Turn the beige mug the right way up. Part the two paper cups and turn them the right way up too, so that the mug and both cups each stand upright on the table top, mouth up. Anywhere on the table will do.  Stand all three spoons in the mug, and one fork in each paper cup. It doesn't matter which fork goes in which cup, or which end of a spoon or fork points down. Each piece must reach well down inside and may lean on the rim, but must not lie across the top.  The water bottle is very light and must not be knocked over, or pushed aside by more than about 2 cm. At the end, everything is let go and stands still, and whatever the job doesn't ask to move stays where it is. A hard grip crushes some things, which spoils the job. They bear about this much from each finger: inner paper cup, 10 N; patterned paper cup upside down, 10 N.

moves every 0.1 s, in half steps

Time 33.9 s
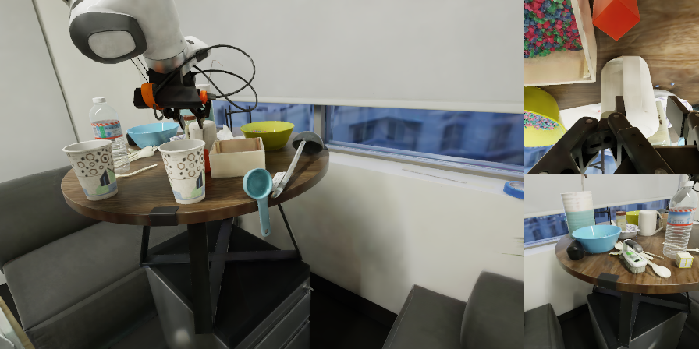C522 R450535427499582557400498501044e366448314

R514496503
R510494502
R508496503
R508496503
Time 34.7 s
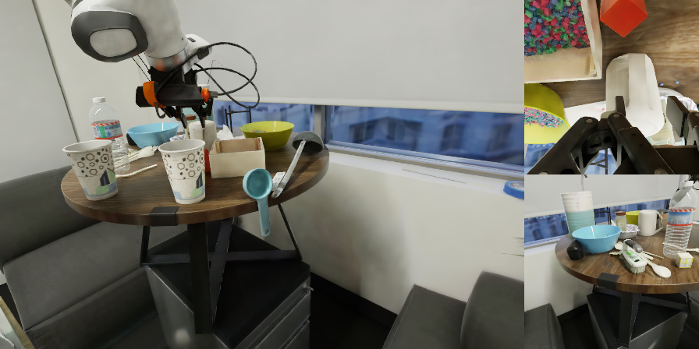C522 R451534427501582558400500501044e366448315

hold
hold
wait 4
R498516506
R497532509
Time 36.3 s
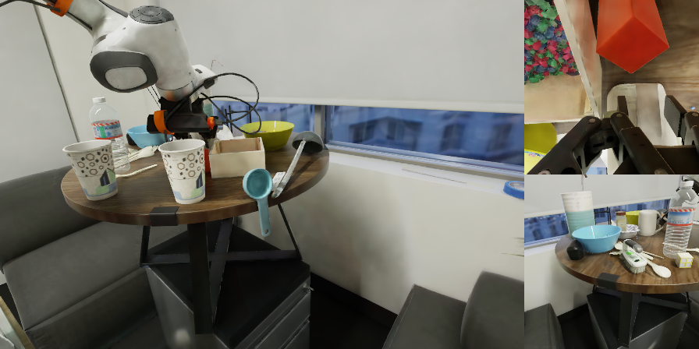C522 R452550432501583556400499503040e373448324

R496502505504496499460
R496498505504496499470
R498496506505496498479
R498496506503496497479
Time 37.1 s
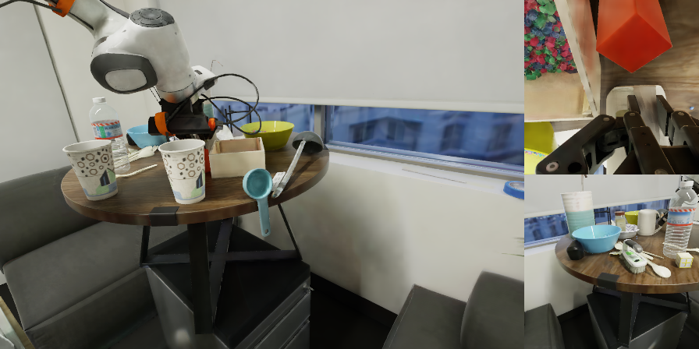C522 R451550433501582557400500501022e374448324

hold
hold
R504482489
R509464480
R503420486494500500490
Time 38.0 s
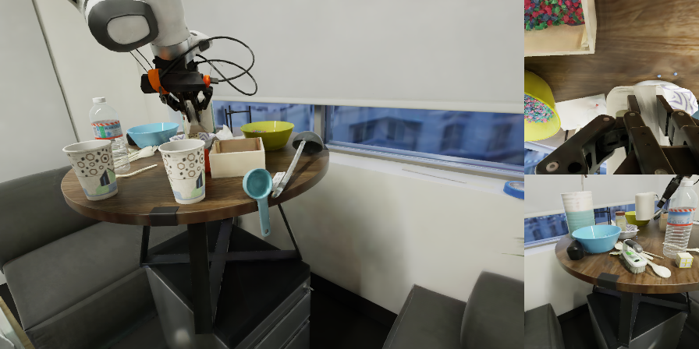C522 R448529436499588548400500497022e370448320

R445394504427506501490
R447442476406510500490
R455476460394512500490
R474506450384512498490
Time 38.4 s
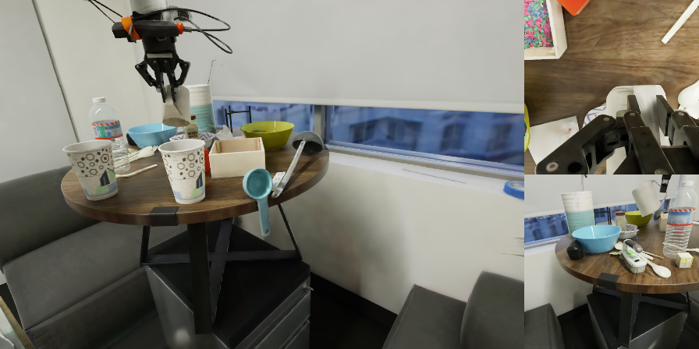C522 R434519432498600506400498496022e372449328

R489522449380512497490
R508536448381512495490
R519542447381512493490
R527540455394512493490
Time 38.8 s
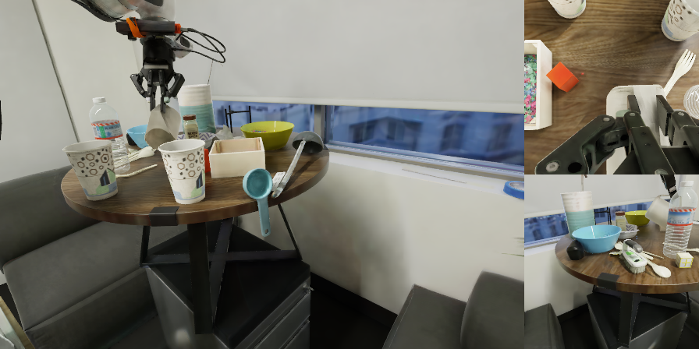C522 R430524423498589455400496496022e383454347

R528534459405510491490
R527528472427510490490
R523522479447510489490
R522516487466510488490
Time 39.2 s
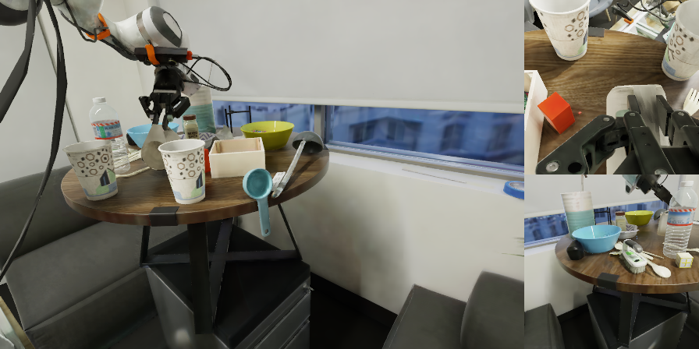C522 R431534417498563422400494498022e391467367

R519510490480508486490
R518502492488508485490e517518512
R516496491492508486490e516510504
R516494491494506487490
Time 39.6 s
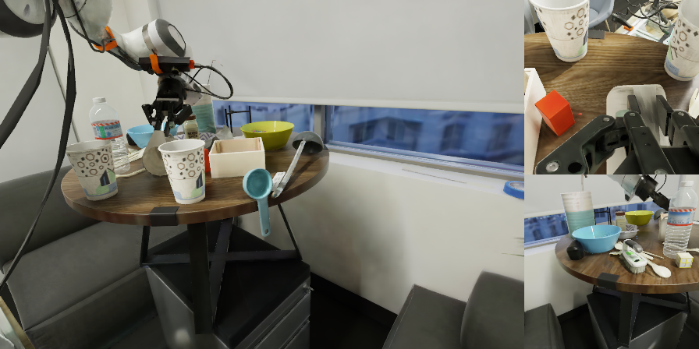C522 R431537417498559419400495499022e393470370

R516498491496508488490
R516502491496506488490
R516506491496506488490
R516510491496506488490
R516512491496506488490
R516512491495506490490
R516512491495506490490
R516512491495506490490
R516512491495506490490
R516512491495506490490
R516512491495506490490
R516512491495506490490
R516512491495506490490
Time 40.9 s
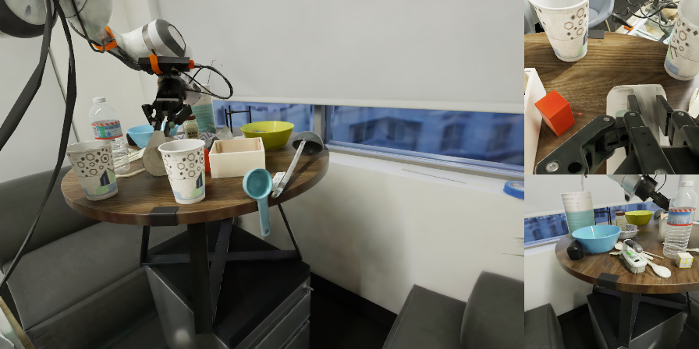C522 R431537417498559419400495499021e393470370

R516512491495506490540
R516510491495506490540
R518512492509508488540
R517510494523508489534
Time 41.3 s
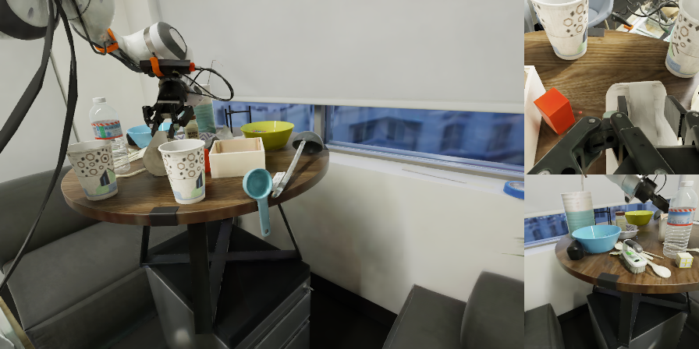C522 R432539418498560420400496500045e393470369

R515504493550506491526
R506494489571506492517
R497484480588506492508
R492476469597506491500
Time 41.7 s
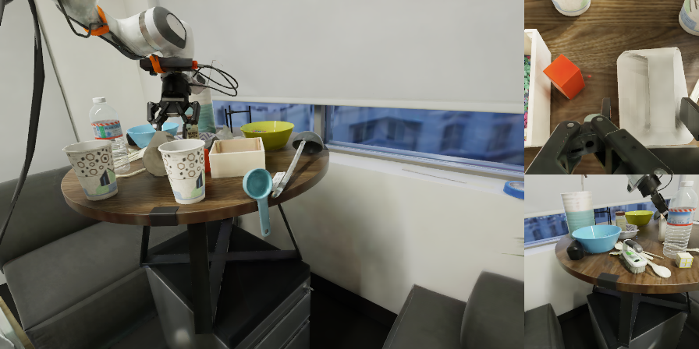C522 R435542424496583445400496501067e390461356

R487480461599504491500
R485488454599502491500
R486498450599502491500
R487504453599504491500
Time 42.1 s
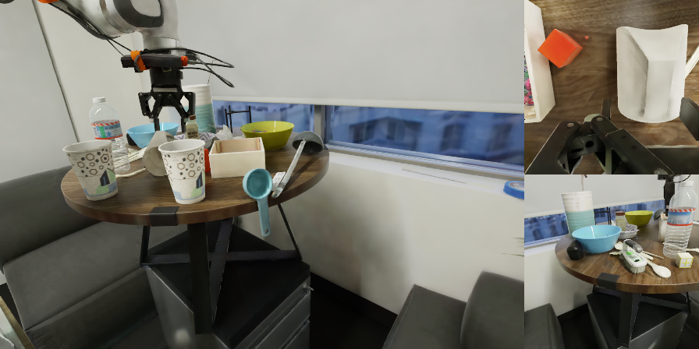C522 R435539426496600494400496501067e374450331

R489506454597504491500
R488504457593504489500
R487502461583502490500
R483502466571502492500
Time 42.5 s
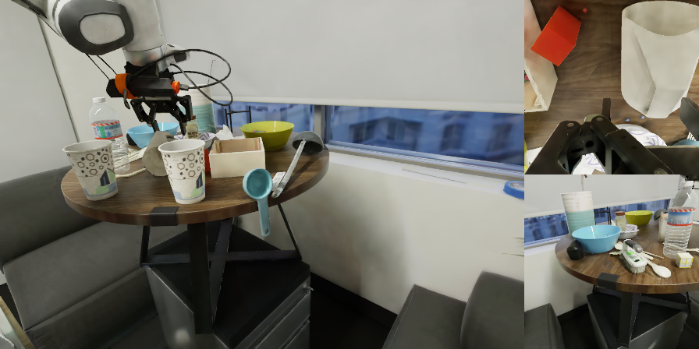C522 R436540424498592539400498502067e362449312

R482500472554502492500
R485498477541500494500
R485496482525500494500
R488494487514498497500
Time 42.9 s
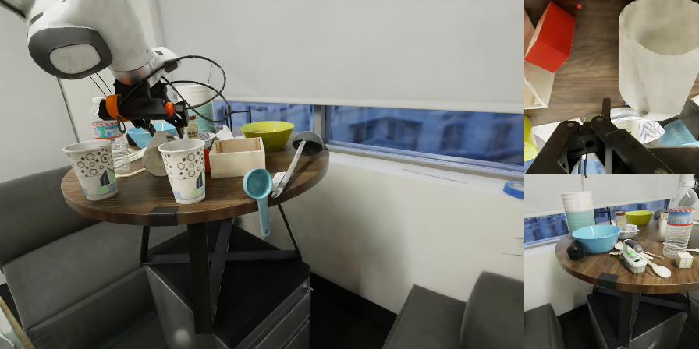C522 R435540422500583556400499502067e360450303

R490494488508498496500
R493494491505498498500
R495494492505498498500
R495494492
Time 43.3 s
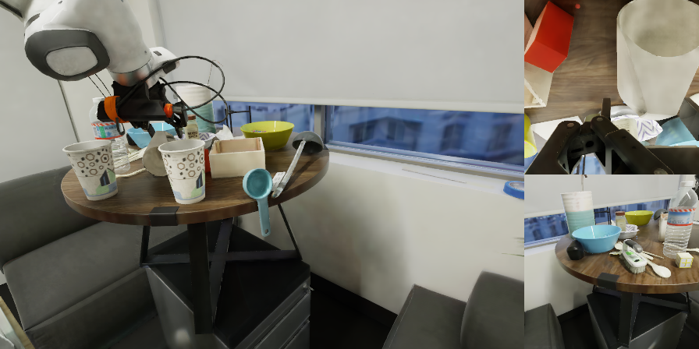C522 R434540422500582557400499502067e359451301

R495496492
R494496493
R495498496
R499498497
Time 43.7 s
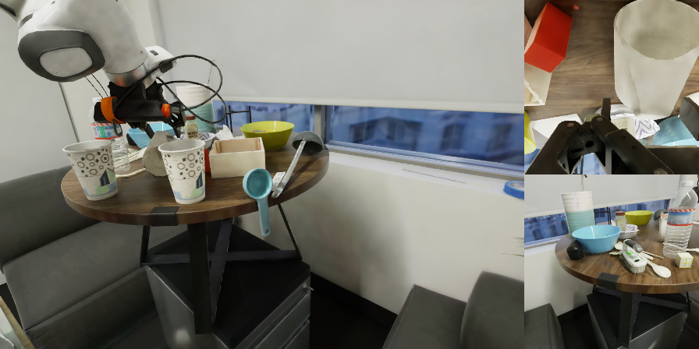C522 R433539421501581559400500501067e359451299

hold
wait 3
R492502510
R481502517
R481502517500502500460
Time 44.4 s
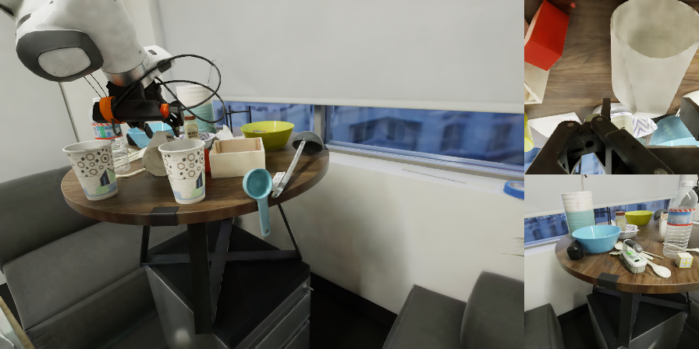C522 R432539421500581559400500501065e358452299

R487504512498502499460
R493504506498504499460
R497502503497504501460
R499502504499504502460
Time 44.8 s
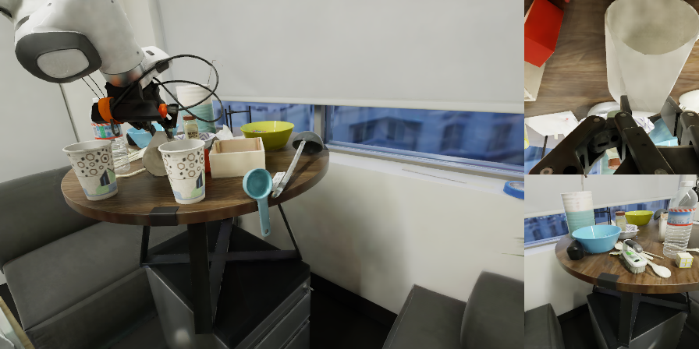C522 R431539422501581559400501500030e358452299

R499502504499504502466
R499502504499504502475
R499500502497504501478
R499480502497502501478
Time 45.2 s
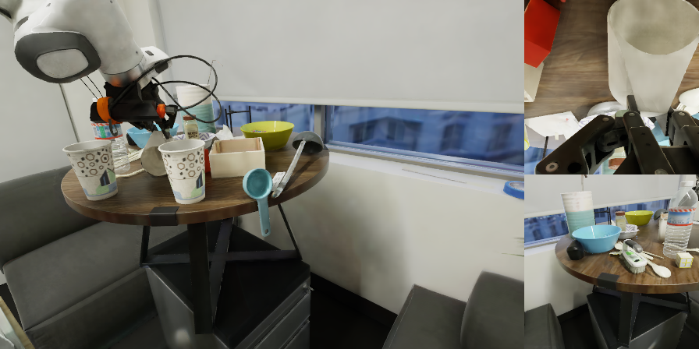C522 R431539423501581559400500501022e358452299

R503458499498500499478
R505438498481500499490
R504424495465500502490
R505434493434500506490
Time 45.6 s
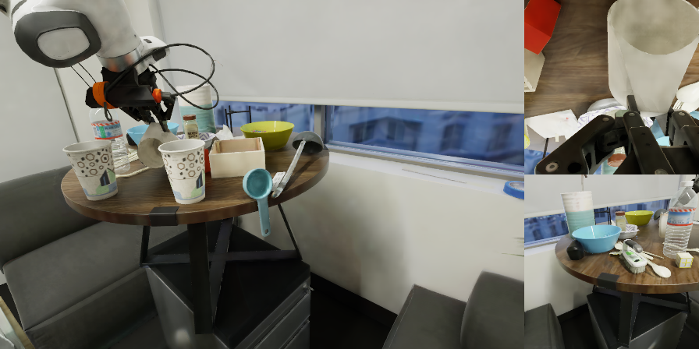C522 R429533423501586551400500502022e356451301

R507452492411500506490
R519474483394502506490
R535492481385504507490
R546502472380506507490
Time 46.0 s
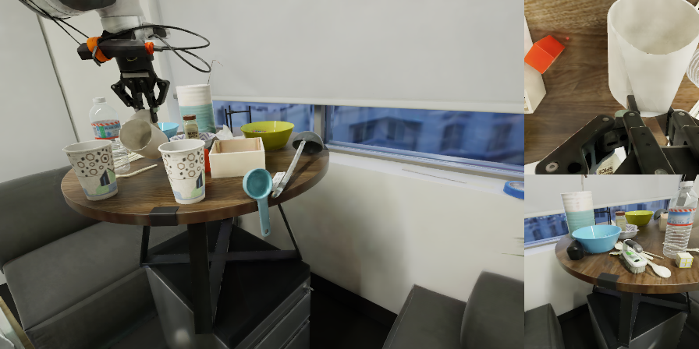C522 R426529418500600504400500502022e360449316

R557504467380506509490
R557512466382508508490
R557516466385508507490
R551542470398508505490
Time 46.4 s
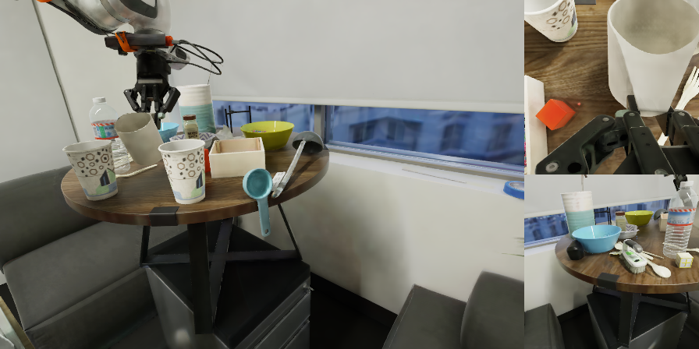C522 R430533410498586449400499503022e379452340

R545564476409508503490
R535572485429506502490
R530568488444506501490
R524546494464504500490
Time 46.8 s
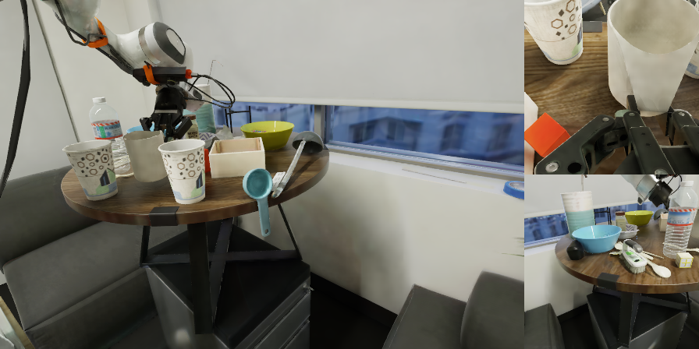C522 R433547407495565424400498505022e393462358

R521526495477504498490
R518506496486504497490
R517494494491502497490
R517496495493502495490
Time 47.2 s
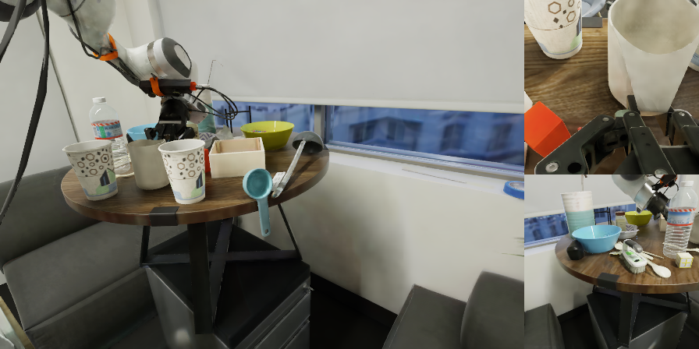C522 R433551407494561421400498505022e396466362

R517500495493502495490
R517504495493502495490
R517508495493502495490
R517510495492502497490
R517514494494502498490
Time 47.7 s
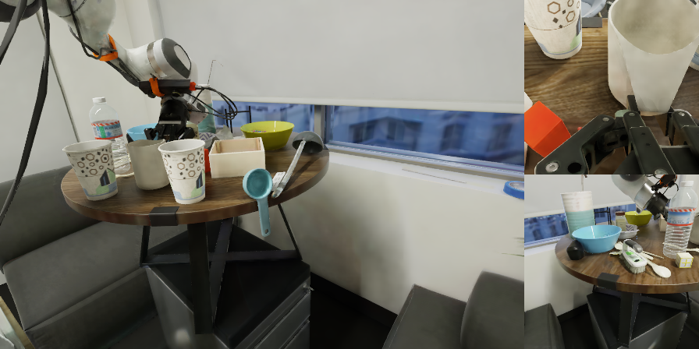C522 R433551407495561421400499506022e396466362

R517512494494502498490
R517512494494502498490
R517512494494502498490
R517512494494502498490
R517512494494502498490
R517512494494502498490
R517512494494502498490
R517512494494502498490
R517512494494502498524
R517510494494502498524
R514498509494502498524
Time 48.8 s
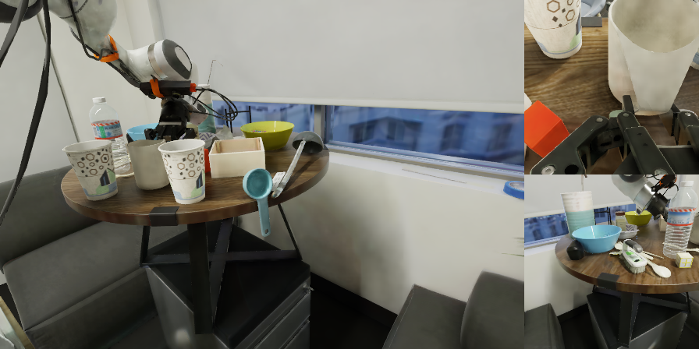C522 R433552407494560420400498506035e396466363

R509482527495502496515
R503438550498496499485
R498396565502490501479
R486362567513460511481
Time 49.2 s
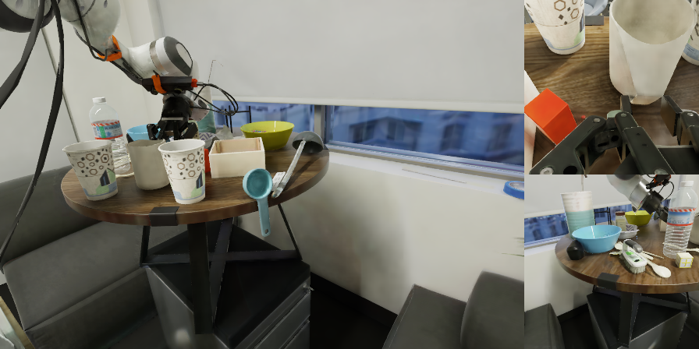C522 R434547413497561421400499503030e396468365

R477344564523432523491
R465334555530412530500
R459324542535402532500
R458326538538398531500
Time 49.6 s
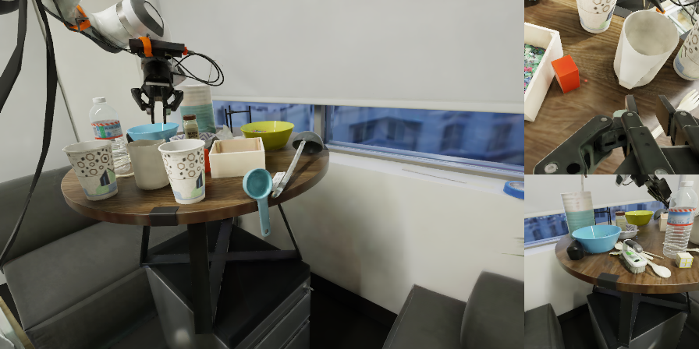C522 R428527426516574434408487463025e388462360

R462334529540396531500
R456354522535394526500
R446372519532394522500
R424400517528392517500
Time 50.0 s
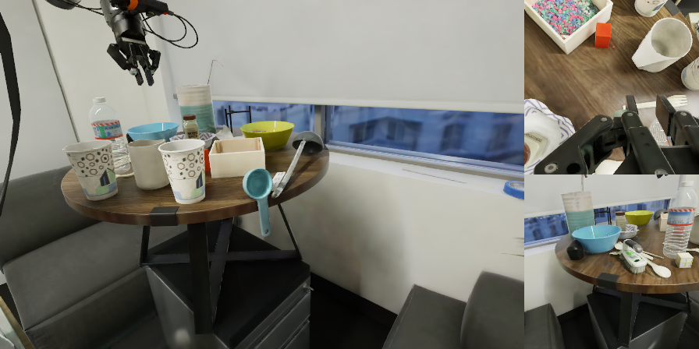C522 R422507433530587460436488424025e377453346

R407420517524392511500
R384448515520390499500
R366468513517390489500
R360496504515394482500
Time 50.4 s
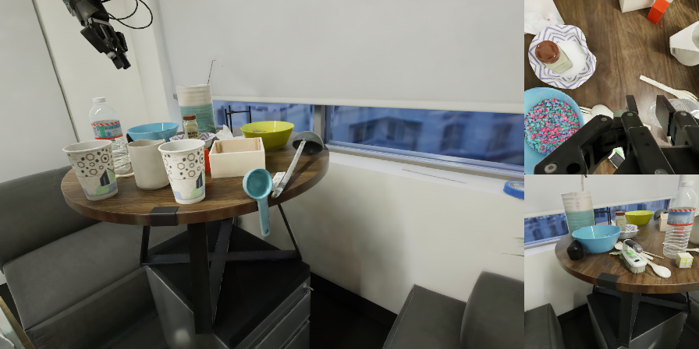C522 R403496443542591496492499400025e363449328

R361516496514398480500
R383546483512410479500
R403568473510420478500
R436600460508436479500
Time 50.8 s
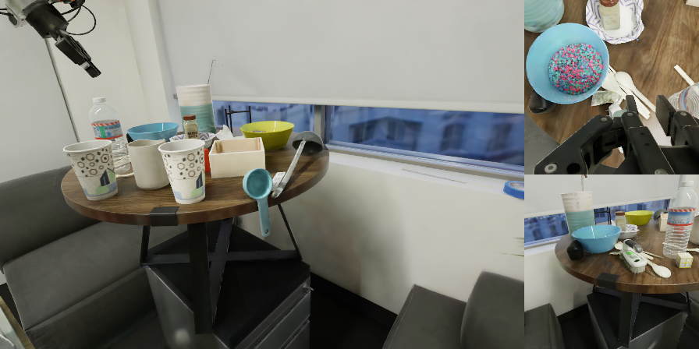C522 R383502446546586522536504407025e355450311

R458622453507448481500
R478642443507458481500
R492652440505464481500
R499646440504470482500
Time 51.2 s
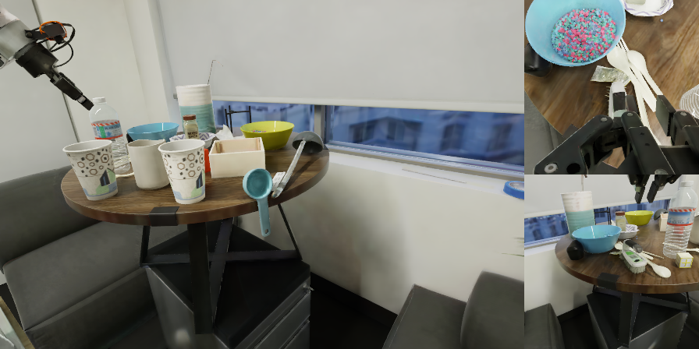C522 R376524442546582534555503417025e352452302

R500638442506474483500
R499614451507480486500
R499594457507484488500
R500564466506488489500
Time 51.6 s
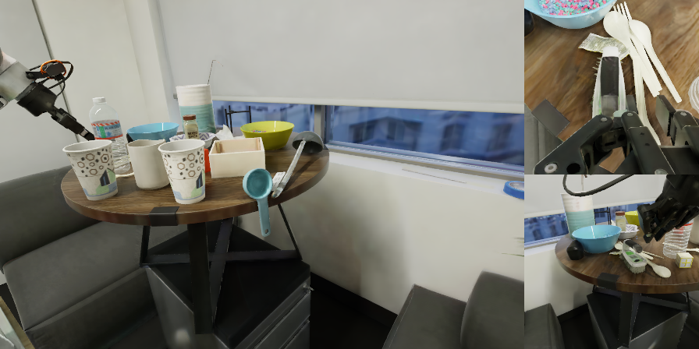C522 R374543436546580539564501424025e351453299

R503542474506492489500
R509516482505496491500
R513500488507498494500
R515488493507500494500
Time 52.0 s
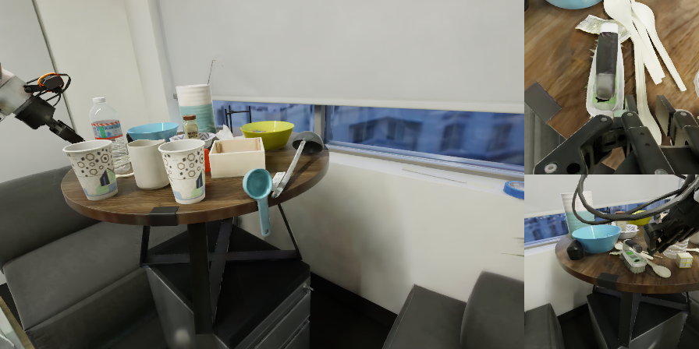C522 R373549434546579541567500426025e350453299

R517484495507500494500
R517486494505500493500
R515486493505500493500
R513490494504500495500
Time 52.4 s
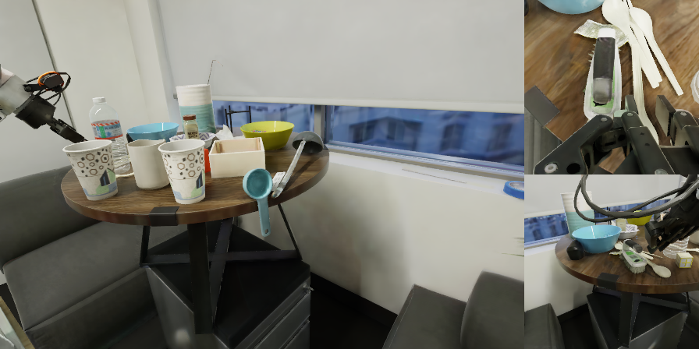C522 R374548434547578542567500426025e349454297

R508492495
R503494497
hold
hold
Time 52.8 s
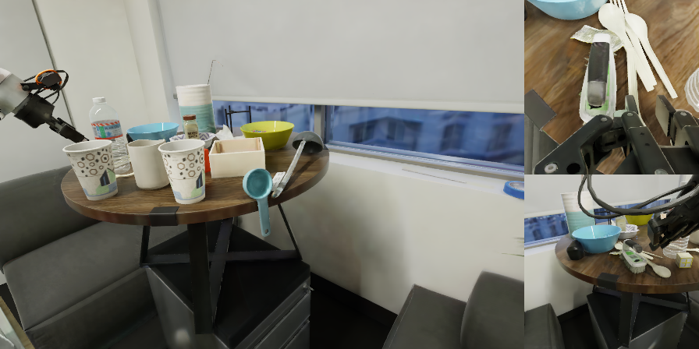C522 R375547433548576543567500426025e348455295

hold
R499504502
R499504502
R499504502
R499504502
R499504502
R499504502
R499504502
R499502502
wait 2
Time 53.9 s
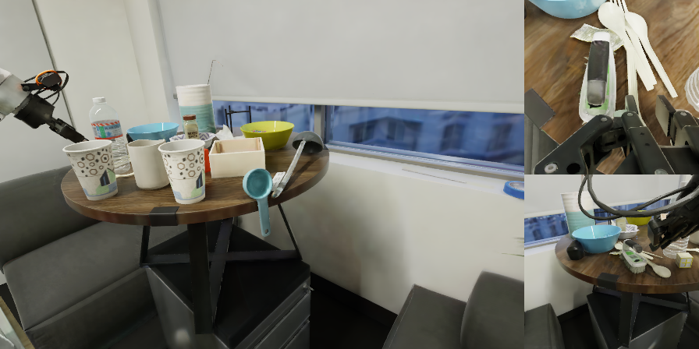C522 R375547433548576543567500426025e348454296

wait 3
R509516510
R519532518
R519548518
R511558510
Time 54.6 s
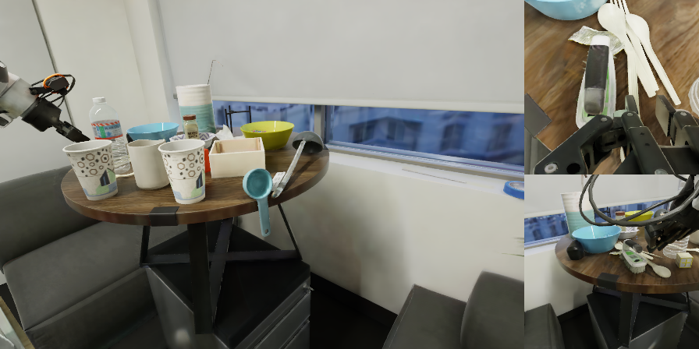C522 R378550435548576544568500426025e348453300

R501556504
R496548501
R494538498
R495530496
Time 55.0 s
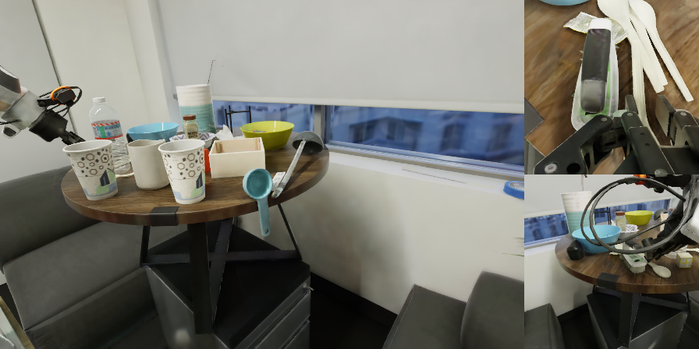C522 R378557436547577543568500426025e348452306

R497524497
R497520497
R497518497
R498516495
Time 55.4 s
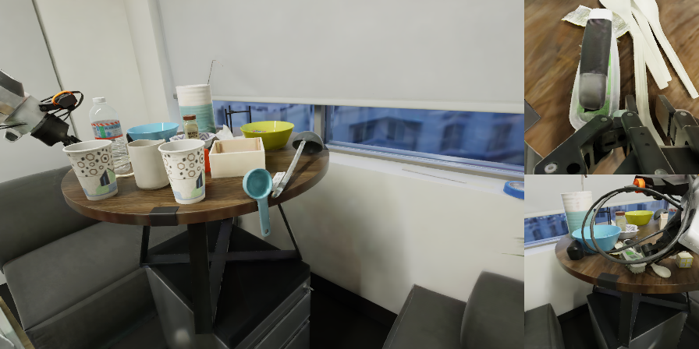C522 R378560436547577543568500426025e348452308

R498514495
R498512495
R498510495
R498510495
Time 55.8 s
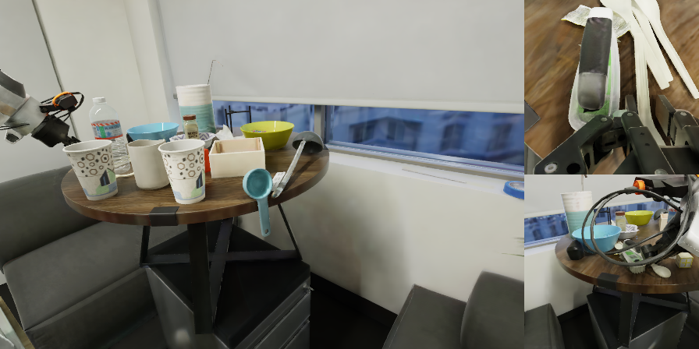C522 R378560436547577543568500426025e348452309

R496510492
R496510492
R496510492
R496510492
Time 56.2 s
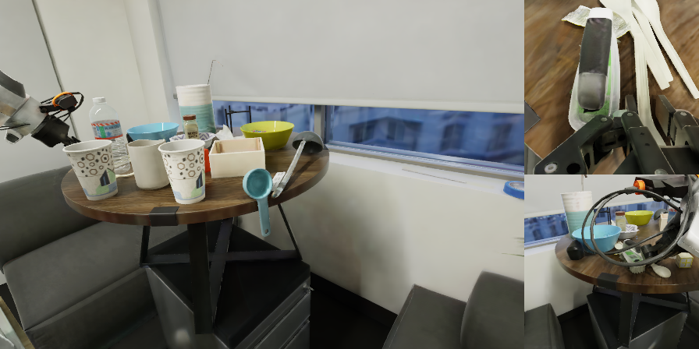C522 R378560436547577543567500426025e347452309

R496510492
R496510492
R496510492500502500475
R496508492500502500475
R496508492500502500479
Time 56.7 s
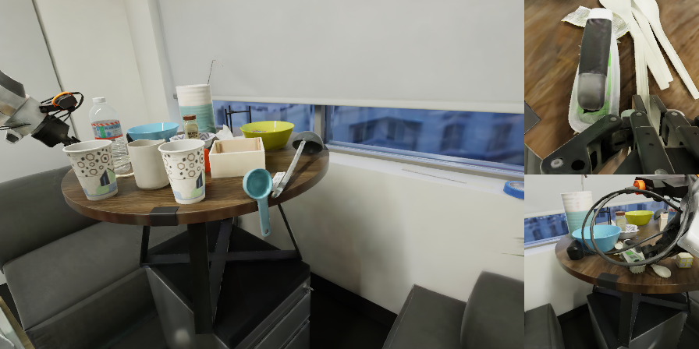C522 R378560436548576544567500426012e347452309

R496508492500502500488
R495486490498502499489
R493464489498502499489
R477424475
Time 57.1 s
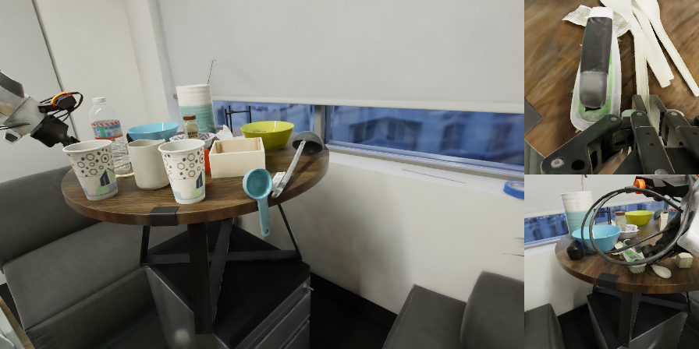C522 R377559436547577543567501425012e348452307

R467382462500502500490
R473338469509514512490
R483312477519526524490
R503302491525540541490
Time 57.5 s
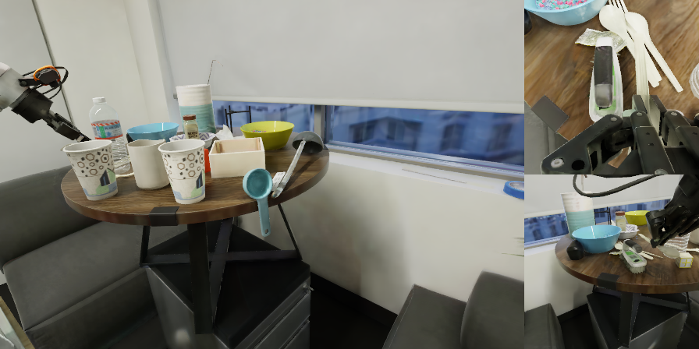C522 R373541434545578543559511420012e351455294

R518304502529548553490
R526310510529552560490
R527318514530554564490
R533338503528556568490
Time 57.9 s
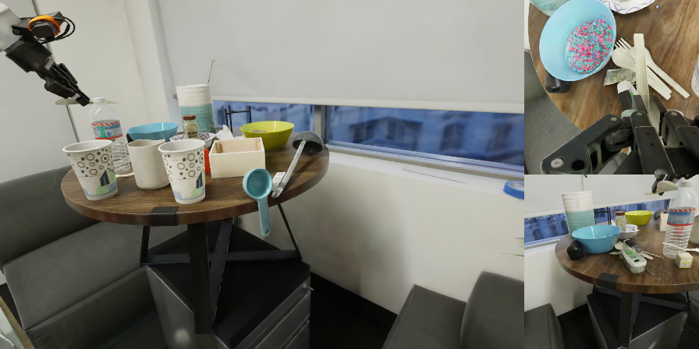C522 R379514436534581548529539413012e353457286

R540356495526558569490
R562384476523560572490
R579406459520560573490
R602436437516560574490
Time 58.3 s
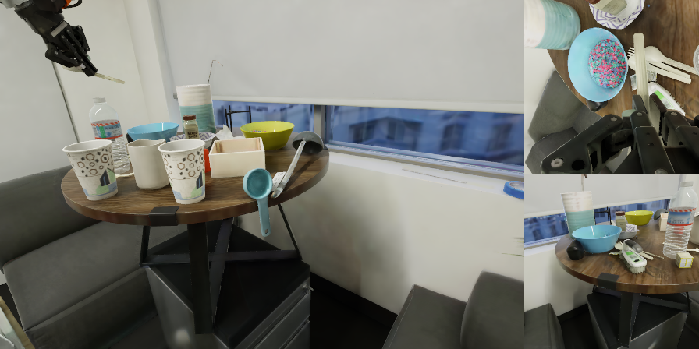C522 R390497435521583551485554417012e355457284

R616458421514560573490
R621482408511558574490
R617496400511558574490
R605516394510558576490
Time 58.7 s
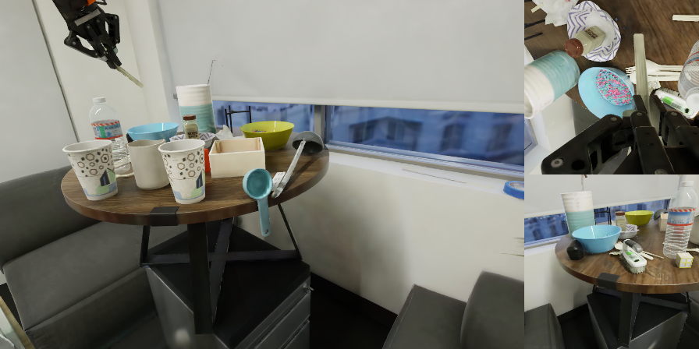C522 R412495423508585553441547434012e356459281

R594530389508556577490
R572548390505552574490
R557560391504548572490
R534560406503542563490
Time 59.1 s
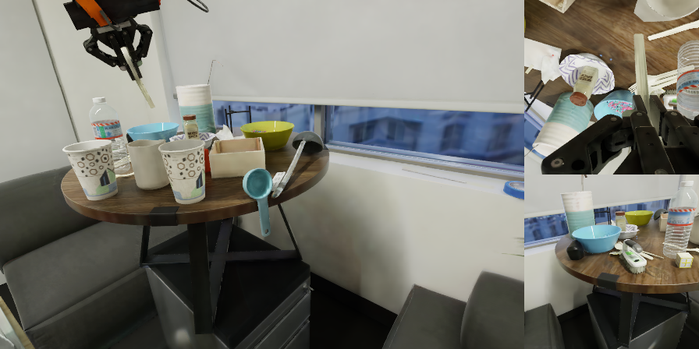C522 R429503407495584554412522458012e355460280

R519556418502534554490
R501540439501524543490
R491526454503516533490
R482510474504506523490
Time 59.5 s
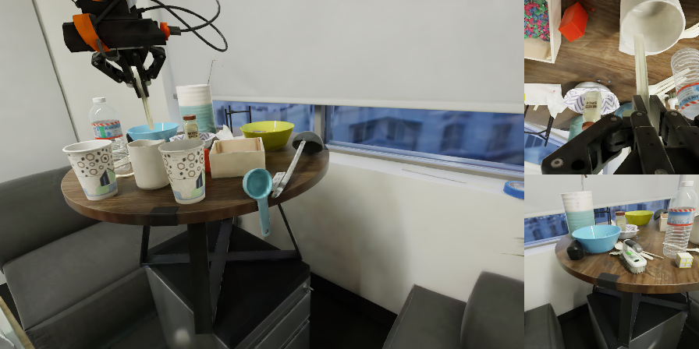C522 R434511398489583555404505473012e354460279

R476500485505500515490
R473492492505496510490
R472490494505494508490
R472488494505494508490
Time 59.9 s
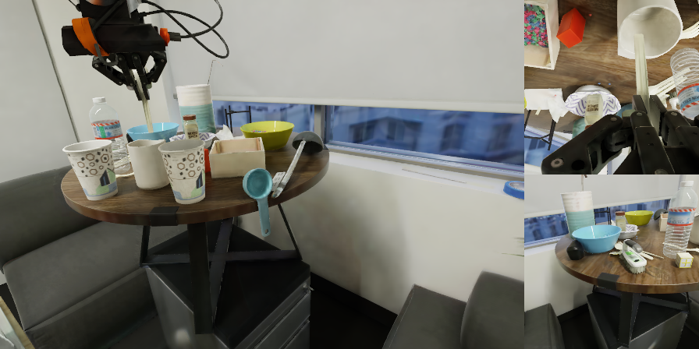C522 R434512397488583555403503475012e354461279

R472488494505494508490
R479490494504494506490
R484492496503494503490
R492496499
